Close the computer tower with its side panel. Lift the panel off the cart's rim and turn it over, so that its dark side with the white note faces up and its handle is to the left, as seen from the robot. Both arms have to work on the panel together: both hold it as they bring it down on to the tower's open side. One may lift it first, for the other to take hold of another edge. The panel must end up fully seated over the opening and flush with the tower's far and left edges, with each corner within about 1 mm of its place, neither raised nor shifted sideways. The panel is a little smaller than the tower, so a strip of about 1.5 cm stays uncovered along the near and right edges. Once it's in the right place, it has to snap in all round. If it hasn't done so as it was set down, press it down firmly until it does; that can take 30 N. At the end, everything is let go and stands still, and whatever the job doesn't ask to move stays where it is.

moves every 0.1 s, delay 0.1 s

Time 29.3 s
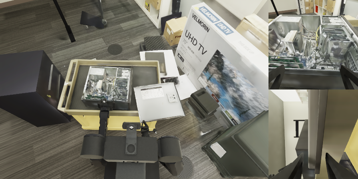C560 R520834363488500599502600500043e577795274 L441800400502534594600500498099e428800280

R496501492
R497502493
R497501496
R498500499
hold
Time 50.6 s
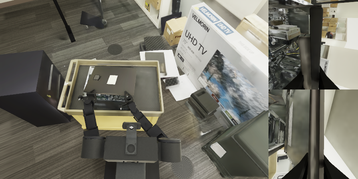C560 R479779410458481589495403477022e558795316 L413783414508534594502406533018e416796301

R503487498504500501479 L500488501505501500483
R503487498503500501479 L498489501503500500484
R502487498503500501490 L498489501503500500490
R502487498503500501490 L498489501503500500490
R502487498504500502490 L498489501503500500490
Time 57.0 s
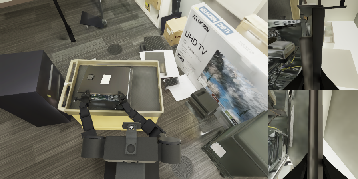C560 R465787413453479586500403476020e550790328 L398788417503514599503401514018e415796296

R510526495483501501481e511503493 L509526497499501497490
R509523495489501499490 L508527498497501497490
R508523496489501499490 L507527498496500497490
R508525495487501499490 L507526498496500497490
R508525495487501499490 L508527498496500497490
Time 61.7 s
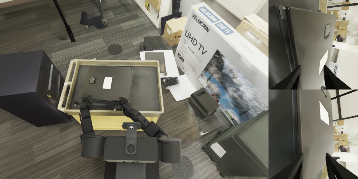C560 R466801401456541580506413548041e553792324 L401801405505548588503412548040e410795292

R500480496 L495478496
R500487500 L495485499
R501497500 L497497498
L497501496
L497501496
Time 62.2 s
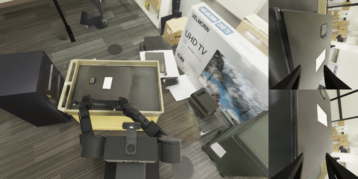C560 R466797400455541580506413548041e553792324 L401796405504547588503412547040e409794293

L497501496
L497501497
L498500498
L499501498
L500501498
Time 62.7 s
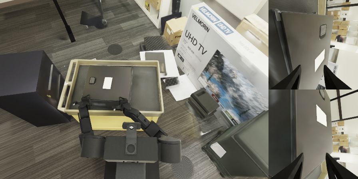C560 R466796400455540580506412548041e554792324 L400795405504547588503412547040e409794293

L500502498
L500502499
hold
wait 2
R500497507499499498500 L504498512498499500500
R500495515498497495500 L509496523497498500500
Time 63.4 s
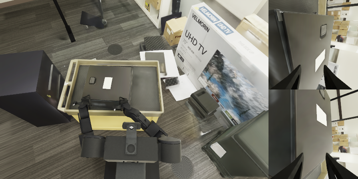C560 R467797400455541579505413548041e554791325 L400796404504548587503412548040e409794294

R500492523499496494500 L515490537498498500500
R501496527498497494500 L521494542497498499500
R502503524496497494500 L522502538496498498500
R502507524496497493500 L526508537496499497500
R501507524496497493500 L524509537495499498500
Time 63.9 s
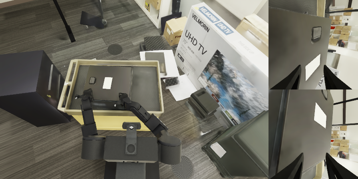C560 R467793409453548575491414550041e554784336 L403791419497551586500414551040e412792310

R500508524496498493500 L523509537495499498500
R499509522496497493500e497478525 L524508538495498499500
R497510521496496494500e496476526 L525511538495498499500
R499510522497496492500 L527511537495500498500
R502514523496497492500 L526512536494499498500
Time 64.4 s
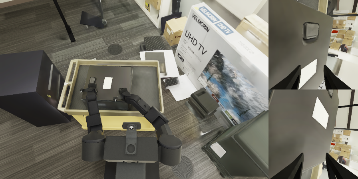C560 R467793420454555569479417552041e554774348 L409793435493556582496417556040e419787327

R501516522496497492500 L524512537495498499500e525485536
R499514521496497492500 L527511537495499498500e526484535
R498516519496497493500 L529516535494499497500
R498519519497497493500 L522519534495498498500
R500523517497498493500 L520520531494498498500
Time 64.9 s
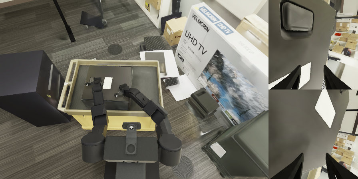C560 R467798431455564562465423553041e551763357 L416797454488560579493420560040e428780342

R501522510498500495500 L519523517495500498500
R500518503 L516522508497501498500
R498518498 L511522500497501499500
R497518497e496499501 L511521499497501499500
R498520494497500499500e497500500 L511517498497501499500
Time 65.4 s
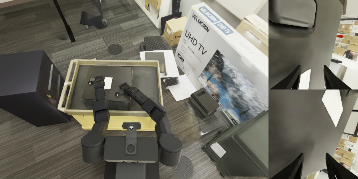C560 R468803435457565562462424553041e549760360 L419802459488563577491422562040e430775348

R502520493496500498500 L511519494496501499500
R505517496497501498500 L511520493496502499500
R506519496497502498500 L512522492496502499500
R507523495496502498500 L512526490495501499500
R508527493495502497500 L512530487493501499500
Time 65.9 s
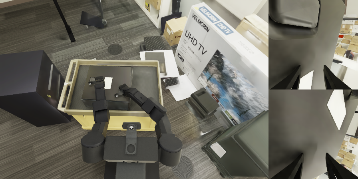C560 R467805433457566561461425554041e548760360 L419804458488563577491422562040e430776347

R510530491495502497500 L513533485492501498500
R510533490494502496500 L514537483492502498500
R512537488493502496500 L514541481491502498500
R513539487493502496500 L514543480490501498500
R514542486493502495500 L514546478490501498500
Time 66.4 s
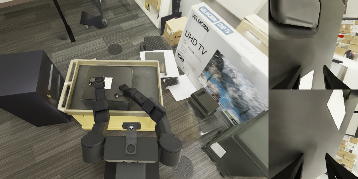C560 R467806433457566561462425554040e548760360 L419805458488563577491422562039e430776347

R515544485492502495500e502507495 L515549477489502498500
R516546484492502494500e502507495 L515551475488502498500
R517548484492501493500 L515553474488501498500
R517550483491502493500 L516556473487501497500
R519552482491502493500 L517558471487502497500
R519553481491502493500 L516559471487502497500
R519552481491502493500 L516559471487501497500
R518552481491502493500 L516559471486501497500
R518552481491502493500 L516559471486502497500
R519552481491502493500 L516558471487502497500
R519552481491502493500 L516558471487501498500
R518552481491502493500 L516559471486501498500
R518552481491502493500 L516558471486502497500
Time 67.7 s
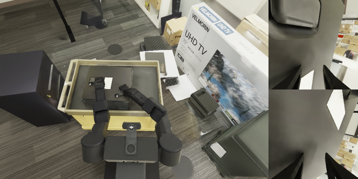C560 R467806433456566561462425553039e549759360 L419805458487563577491422562038e430776347

R518552481491502493500 L516558471486502497500
R518552481491502493500 L516558471486502497500
R518552481490502493500 L516558471486502497500
R516545485492502494500 L515550476488501498500
R513537488493502495500 L513541481490501498500
R509526493495501496500 L513528489493502498500
R505515497497501497500 L511515496496502498500
R503507500498501498500 L510507499497501499500
R500500503499501500500 L509499504499501499500
R502491498500502500500 L506489498
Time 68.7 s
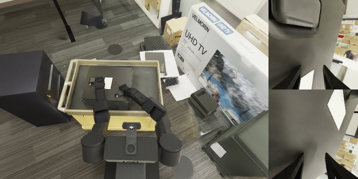C560 R467806433457566561461425553039e550759360 L419805458488563577491422562038e430777346

R505481493501502501500 L503481491500502499500
R509471479503502503500 L493470479504503501500
R514468469504503505500e534515486 L486467469506504502500
R511478461503501506500e532520481 L478473466506503504500
R511484463504500504500 L478476470506502504500
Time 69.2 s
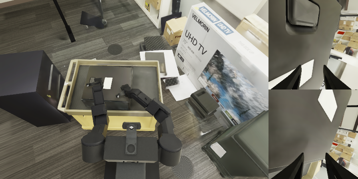C560 R473795427460563567465423553039e558762358 L416798448493563577491422562039e427781340

R507488467503501504500 L488480476505503502500
R509488467502501504500 L490483474504504502500
R512487467503502505500 L487485471504504502500
R512488469503502505500 L484486472504503503500e487509476
R512491468502502504500 L485487472504502502500e489508476
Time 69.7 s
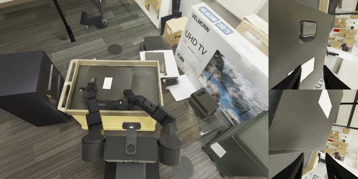C560 R480788412461557572470418548039e568769349 L408790434496558581496418558039e418787328

R512488468503502504500 L485486471504502501500
R512488469503501504500 L483488471503502502500
R510492474501501503500 L481488472503501502500
R507494480501501503500 L487488476504502501500
R505495485501501503500 L488490478503502501500
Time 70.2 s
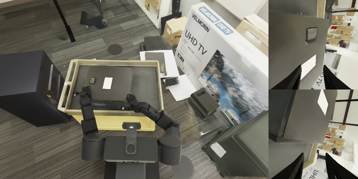C560 R486783399461551577475414545039e575775340 L400786420500554584499416554039e411789316

R505499487 L489493482
R504500492 L493494489
R501500496 L496494492502501501500
R501503497 L497497491
R501504498 L494498490
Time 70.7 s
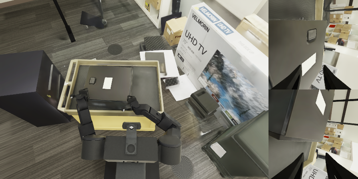C560 R487781396461549578476413543039e576776338 L397783413501552586500414552039e407790310

R501504498 L495497492501500500500
R501504498 L496496494
R500503498 L496498493501501500500
L496498493
L496498495
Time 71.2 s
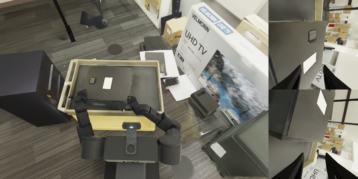C560 R487782395461550577477413544039e576777337 L394782410502551586500414551039e405790306

L499498498
hold
hold
hold
hold
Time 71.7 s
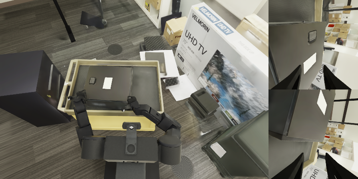C560 R487782395461550577477414545039e577777337 L394782409502550586501414550039e404790305

hold
hold
hold
hold
hold
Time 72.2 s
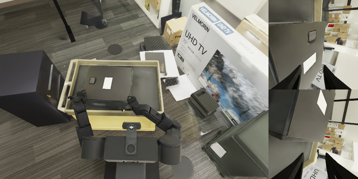C560 R487782395461550577477414545039e577777337 L394781409502550586501413550039e404790305

hold
hold
hold
hold
hold
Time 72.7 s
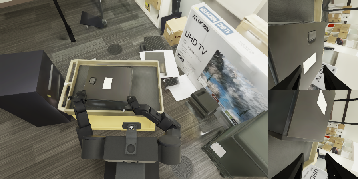C560 R487782395461550577477414545039e577777337 L394781409502550586501413550039e404790305

done
